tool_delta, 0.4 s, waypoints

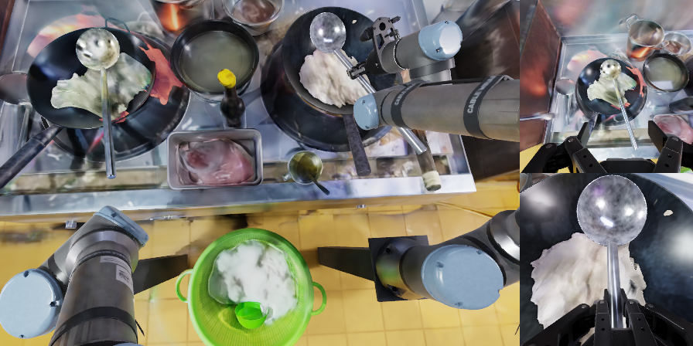R 311 721 526, -24 88 40, 86 0 51, 20. L -470 339 271, 1 88 47, 100 -2 3, 87. Camera 823, 2 97 26, 100 -3 0

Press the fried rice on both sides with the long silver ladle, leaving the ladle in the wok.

R505499486500500500480
